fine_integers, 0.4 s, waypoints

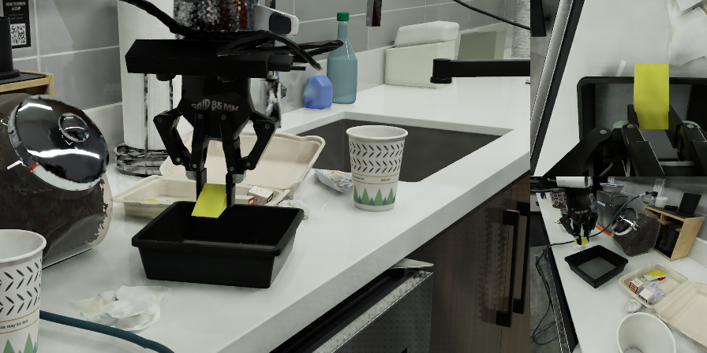R 319 468 107, 1 2 -100, 1 100 2, 29. Camera -592 232 366, 95 19 -25, 19 -98 0
31852,46778,10717,98,31268,247,2936

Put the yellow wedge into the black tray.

36779,49588,6966,73,31340,174,6
